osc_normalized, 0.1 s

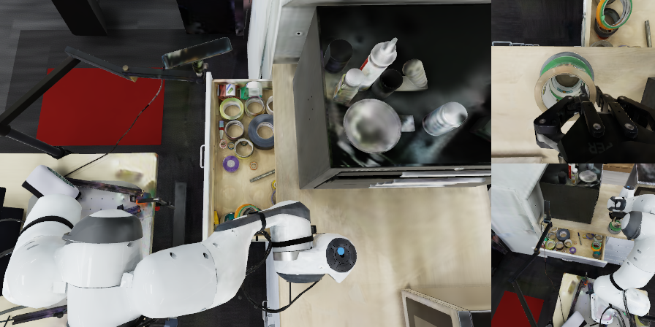R 679 -19 127, 0 0 -100, 1 100 0, 16. Camera 481 37 1091, 0 22 -97, 100 -1 0

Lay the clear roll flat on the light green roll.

[0.001, -0.006, -0.018, 0.000, 0.000, 0.000, 1.00]
